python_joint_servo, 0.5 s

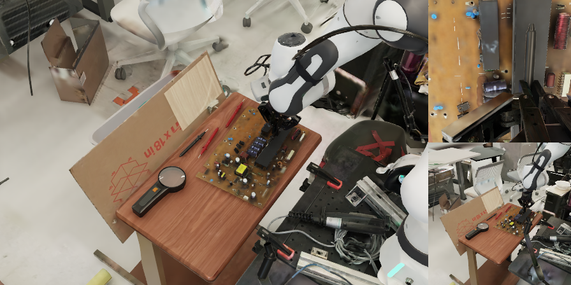R joints -24 27 10 -132 -11 159 -109, 502 -114 68, -1 1 -100, -97 -23 1, 9. Camera -7 684 1165, 43 -45 -78, -72 -70 0
arm.servo_j([-0.427, 0.477, 0.173, -2.304, -0.191, 2.778, -1.895])
arm.gripper.move(0.009)

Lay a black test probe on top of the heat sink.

arm.servo_j([-0.422, 0.502, 0.156, -2.316, -0.209, 2.821, -1.891])
arm.gripper.move(0.000)
